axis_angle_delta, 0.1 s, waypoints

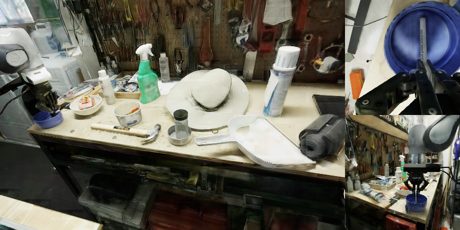R 442 93 45, -1 4 -100, 93 37 0, 8. Camera -23 -611 438, 78 26 -57, 27 -96 -8

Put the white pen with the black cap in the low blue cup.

position: -0.1 0.0 0.0; rotation: -0.04 -0.07 -1.00 0.1; gripper: 2.1
